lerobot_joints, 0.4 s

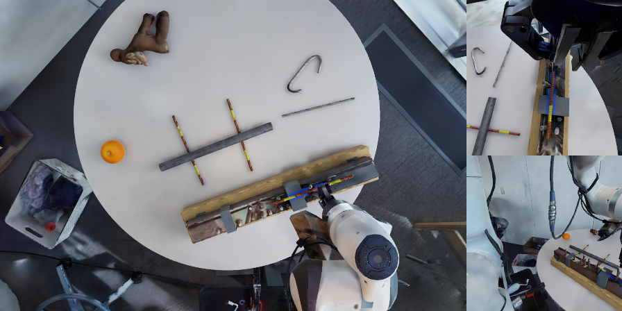R joints -13 6 13 -131 -5 137 66, 526 -2 240, -1 -2 -100, -90 -45 2, 30. Camera 757 231 1100, -13 1 -99, 1 -100 -1
{"j1.pos": -12.9, "j2.pos": 6.2, "j3.pos": 13.0, "j4.pos": -130.6, "j5.pos": -4.6, "j6.pos": 136.5, "j7.pos": 66.5, "grip.pos": 35}

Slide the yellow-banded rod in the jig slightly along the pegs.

{"j1.pos": -13.4, "j2.pos": 7.9, "j3.pos": 12.5, "j4.pos": -129.0, "j5.pos": -3.0, "j6.pos": 137.0, "j7.pos": 69.9, "grip.pos": 34}
